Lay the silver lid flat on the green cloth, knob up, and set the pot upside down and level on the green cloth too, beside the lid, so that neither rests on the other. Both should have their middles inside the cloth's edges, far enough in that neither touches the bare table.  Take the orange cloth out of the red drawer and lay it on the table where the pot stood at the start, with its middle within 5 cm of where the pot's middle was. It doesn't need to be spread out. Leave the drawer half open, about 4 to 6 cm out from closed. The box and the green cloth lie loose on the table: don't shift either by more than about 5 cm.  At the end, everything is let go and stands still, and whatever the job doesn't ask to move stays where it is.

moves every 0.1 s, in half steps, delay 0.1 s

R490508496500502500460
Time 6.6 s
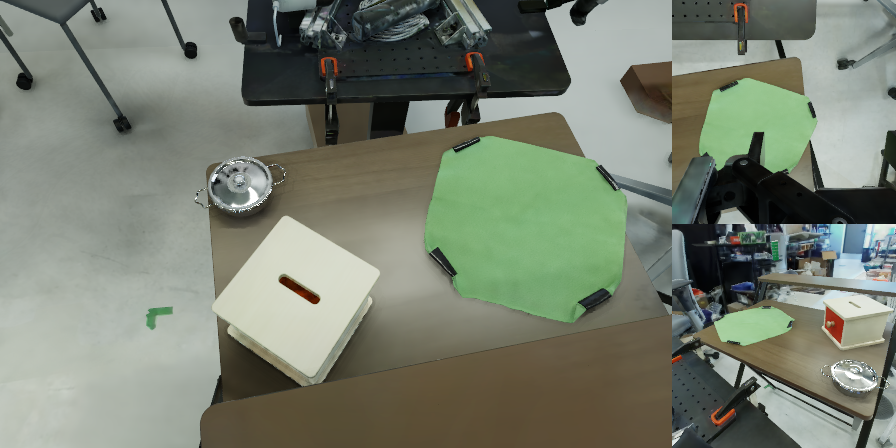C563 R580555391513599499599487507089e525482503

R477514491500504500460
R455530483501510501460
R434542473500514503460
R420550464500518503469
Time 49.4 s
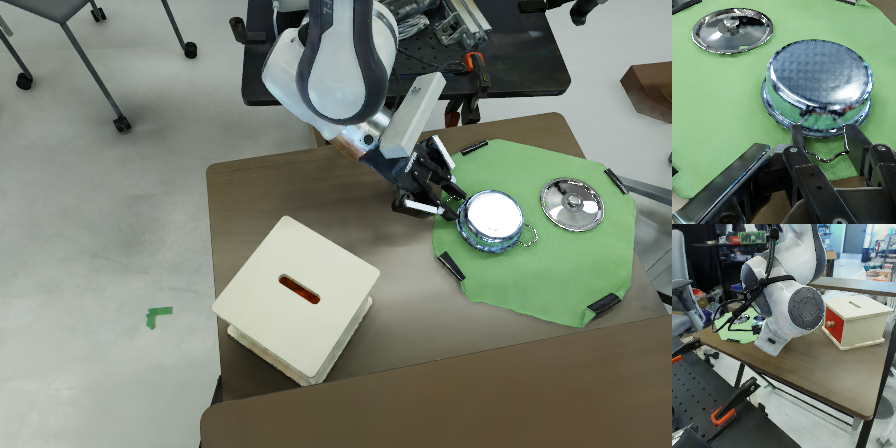C563 R547659340577553466460500408037e508519415

R501498501
hold
hold
hold
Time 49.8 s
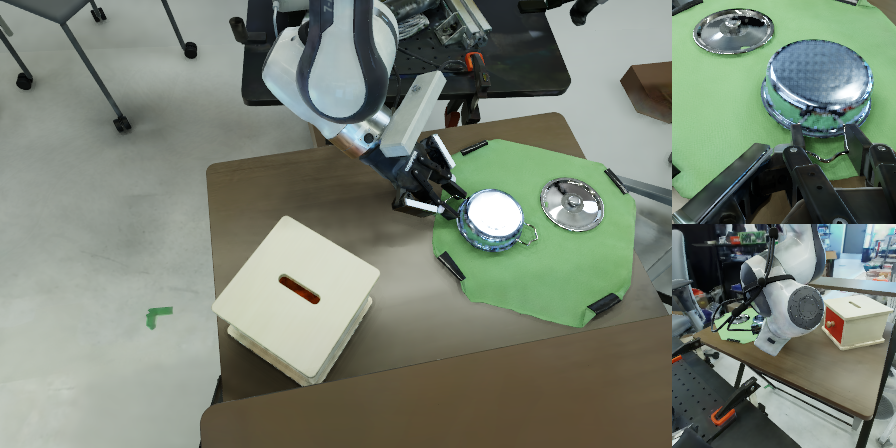C563 R547659340577554466460501408037e508519415

hold
hold
R503498500500498497514
R503498500500498497512
R500498500499498499513
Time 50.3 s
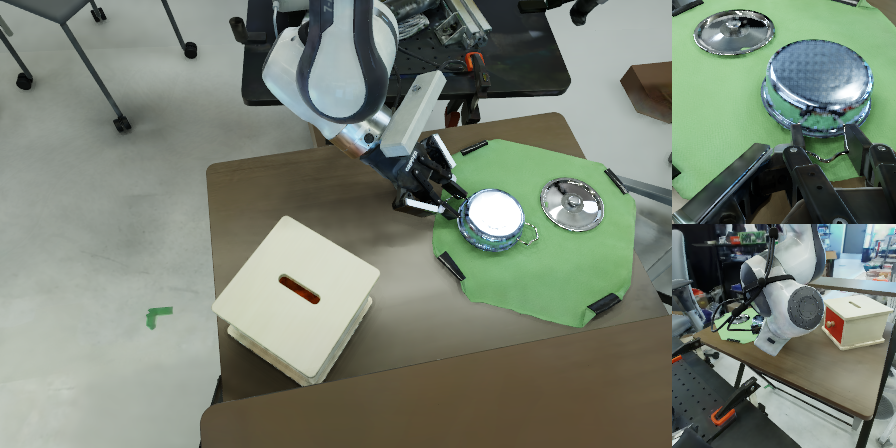C563 R548659340578553466460501408040e508519415

R497500500500500500507
hold
hold
hold
hold
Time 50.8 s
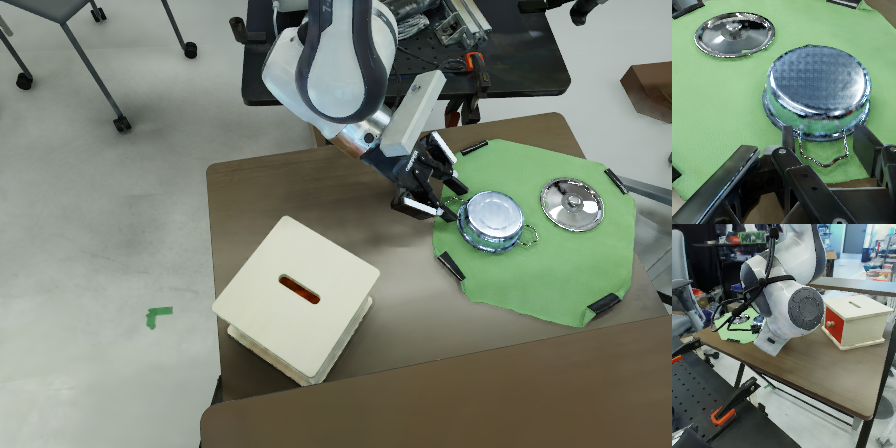C563 R548659340578553466460501408050e508518415

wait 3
R497492503
R493482504
R475458506497492508500
R460436508496486516500
R455436506494480525500
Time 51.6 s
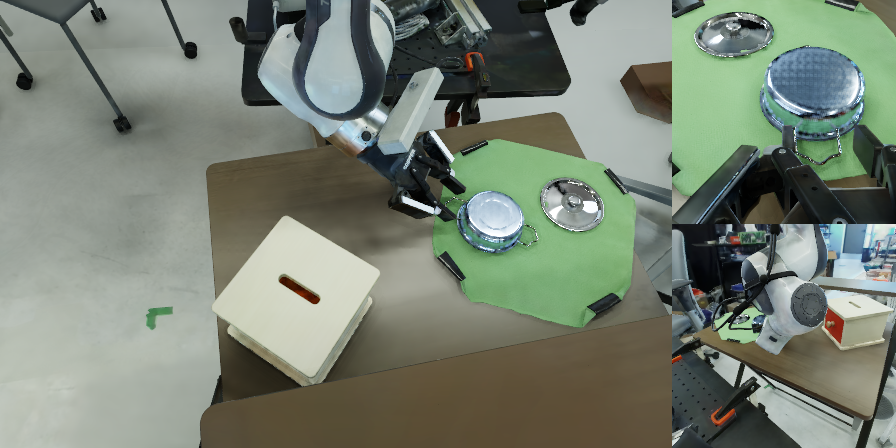C563 R546656340578554467462499408050e508517416

R456446501491476534500
R462466498491472540500
R467484496490470544500
R470494493491470545500
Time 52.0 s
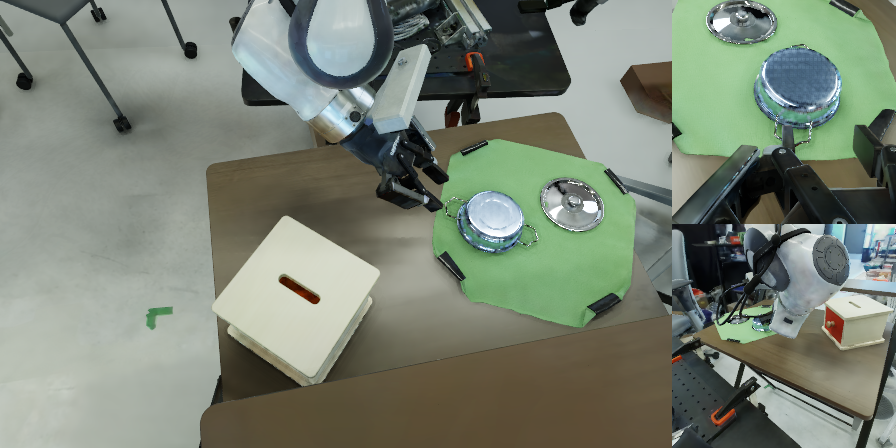C563 R538648339573563473475488404050e510509421

R469498489490470547500
R466498483489472545500
R465496479487472547500
R462496476486470545500
